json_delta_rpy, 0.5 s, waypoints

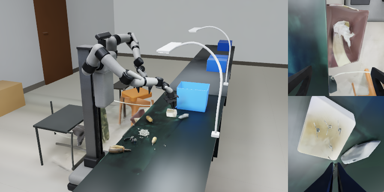R 508 119 80, 21 10 -97, 82 52 23, 6. L 238 202 146, -1 0 -100, -100 0 1, 89. Camera 909 -1657 833, -32 88 -34, 94 34 0

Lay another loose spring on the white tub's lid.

{"right": {"position": {"x": -3.3, "y": 29.1, "z": -11.4}, "rotation": {"roll": 1.2, "pitch": -0.1, "yaw": 2.5}, "grip": 0.00}, "left": {"position": {"x": -0.1, "y": 0.1, "z": 0.0}}}
